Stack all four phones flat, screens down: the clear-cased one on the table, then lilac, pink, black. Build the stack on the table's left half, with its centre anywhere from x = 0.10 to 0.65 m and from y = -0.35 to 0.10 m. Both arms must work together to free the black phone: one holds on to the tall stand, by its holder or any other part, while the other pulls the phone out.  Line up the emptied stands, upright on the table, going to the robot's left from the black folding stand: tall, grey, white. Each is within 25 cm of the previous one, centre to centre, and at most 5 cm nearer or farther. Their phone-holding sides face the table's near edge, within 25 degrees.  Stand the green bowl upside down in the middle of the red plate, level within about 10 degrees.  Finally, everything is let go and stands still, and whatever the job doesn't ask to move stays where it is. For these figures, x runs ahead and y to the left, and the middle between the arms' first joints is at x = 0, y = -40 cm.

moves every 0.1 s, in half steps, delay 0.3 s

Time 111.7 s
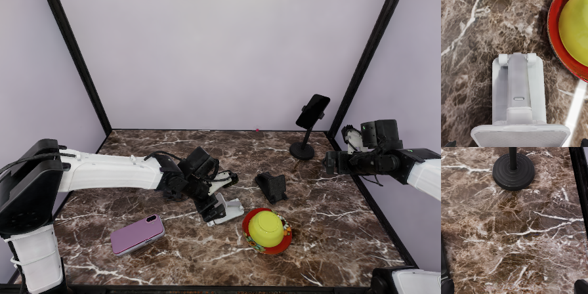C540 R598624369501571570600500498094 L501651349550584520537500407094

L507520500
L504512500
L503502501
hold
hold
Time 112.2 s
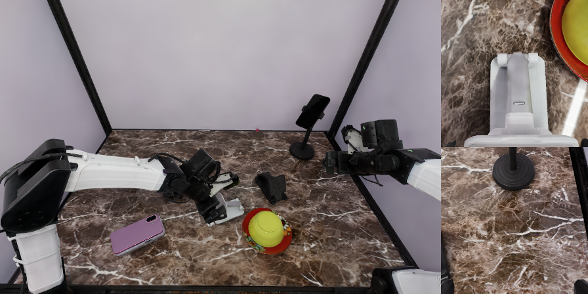C540 R598624369501571570600500498094 L502654349549585520538500407094

hold
hold
L500500500500500500460
L500500500500500500460
L500500500500500500460
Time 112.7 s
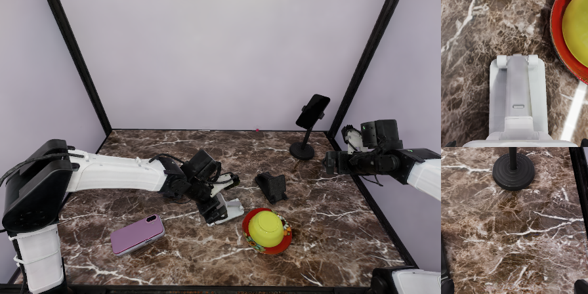C540 R598624369501571570600500498094 L502654349549585520538500407087

L500500500500500500460
L500500500500500500460
L500500500500500500460
R493490527500512496500 L493478500
R489480556500522493500 L487456501500496500490
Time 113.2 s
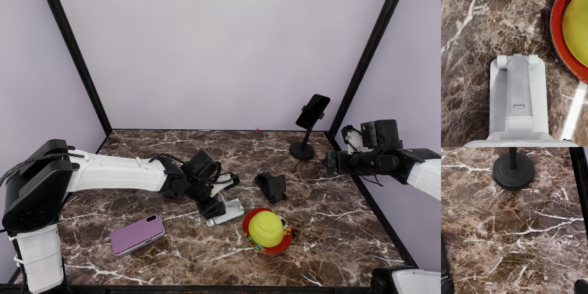C540 R598625369501571570600500498094 L502654349549585520538500407065

R486472574501530490500 L481442500
R488462584505538490500 L459422501497488499490
R492460580510544489500 L442406505498482497490
R493462574510546489500 L440396508500478493490
R493470565510546489500 L428396516504472491490
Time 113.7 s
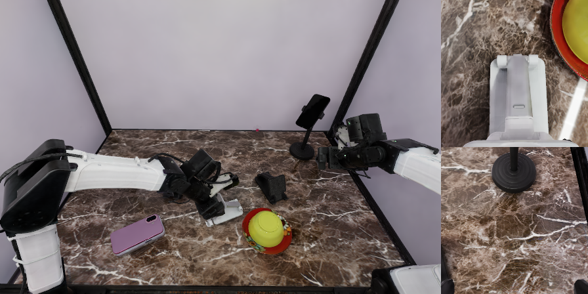C540 R594625377508573567600496492094 L500653348547587519539499408065

R493476558510544489500 L417412513504470491490
R493478551511544487500 L407430505501468495490
R498478539510538489500 L422448503501474497490
R496480535512538488500 L423450504501474497490
R495482534513538487500 L421450505502472496490
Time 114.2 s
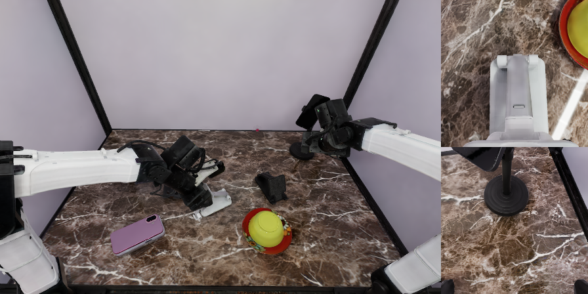C540 R589622389526571566596491472094 L488639348546585525551498414065

R487482541516538483500 L406450503502468496490
R490486534512532486500 L420452504502474496490
R493488530514534485500 L420454504505472497490
R496486528517534482500 L418460503503472498490
R490482534521536480500 L405466501503468501490
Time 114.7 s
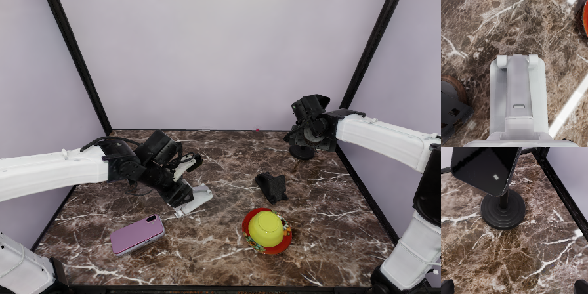C540 R583623396540567563589487457094 L473633348541586531564497423065

R492486526517530482500 L419468502504472500490
R495488526519530481500 L417470506505470501490
R498488527521532480500 L414476505505468501490
R491486536526534477500 L399480507505462504490
R490494541528534474500 L393484516506456506490
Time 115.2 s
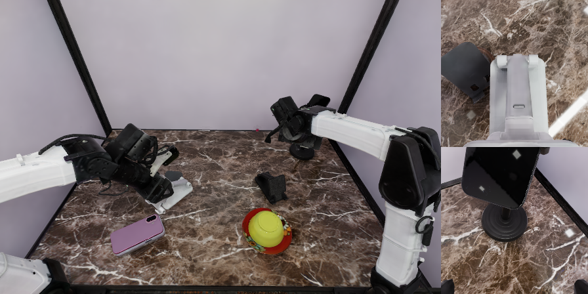C540 R579624402552560560582485444094 L460628347536585538575498434065

R494500541529534471500 L395488524508454505490
R502496534527532472500 L409496527505460504490
R511494538530530472500 L417508536505460504490
R517496539533530473500 L423514547505460504490
R518496538531528474500 L431516551507462503490
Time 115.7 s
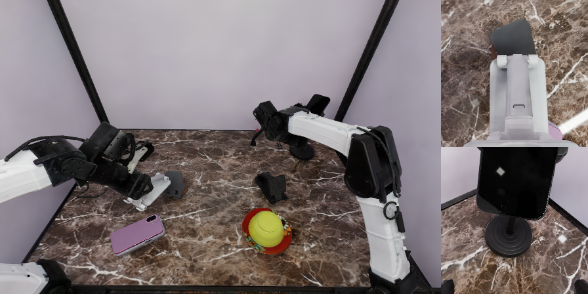C540 R575627411567547557570486430094 L442627350523586546589501454065

R517492525524522478500 L441524564509464499490
R518486506516514481500 L449530575510466497490
R517476494511510484500 L453536580511466496490
R516470495511508487500 L466522567511474496490
R514472496509506488500 L470524567513476494490
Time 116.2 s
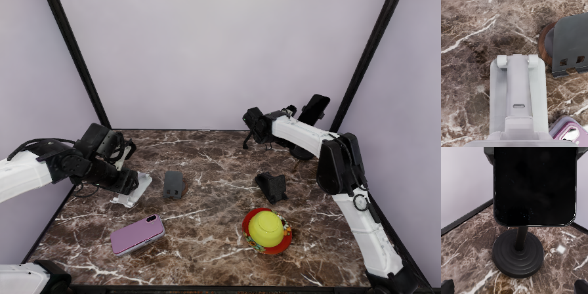C540 R575631418576535554561490421094 L429634357510588547597503475065

R514472496507506489500 L472526566515478493490
R512476497505506490500 L466536567513476494490
R510480497505504492500 L472526554511482496490
R506484499504502495500 L481520546513486494490
R503494501 L487512541516490495490
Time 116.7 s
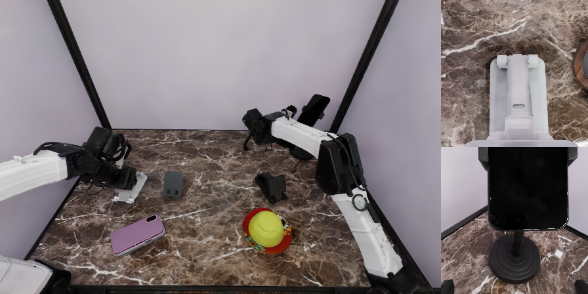C540 R576629417579530554559490420094 L422645366503588547600502490065

L489516537513490494490
L489516532511492496490
L490508530511492496490
L492502526511494496490
L495500522510496497490
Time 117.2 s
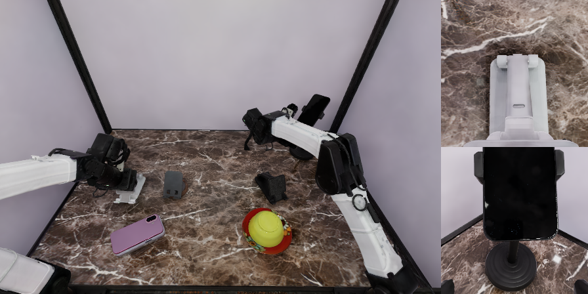C540 R576627417580528553558490419094 L421652370502587549600501495065

L496502521510496497490
L497506518508496498490
L496508516508496498490
L494508513506498499490
L494506509
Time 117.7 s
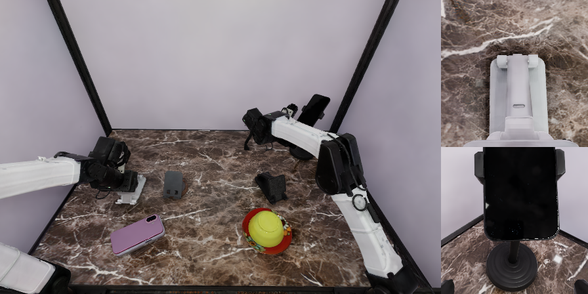C540 R577628417580528553558490419094 L421653371502586551600500496065

L491504505
L492504502
L492504502
L492504502
L492502502
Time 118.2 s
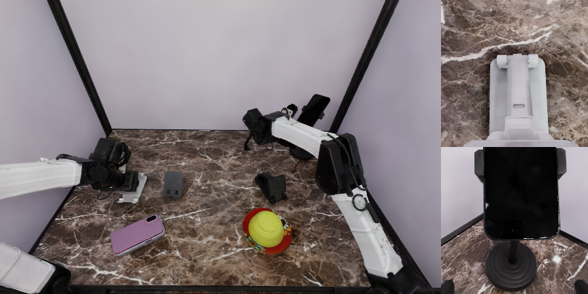C540 R577628417580527553558489419094 L421654373503585553600499496065

L494502501
L497502499
hold
hold
hold
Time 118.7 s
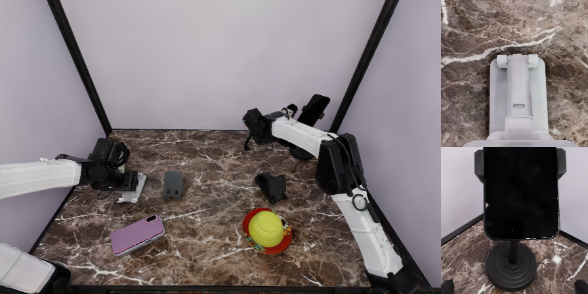C540 R577628417580527553558490419094 L420654373502585553600499497065

hold
hold
R519484512 L499502498498500501531
R538464524 L499502498500500500531
R544456530 L499502498500500500529
R553450538502500499500
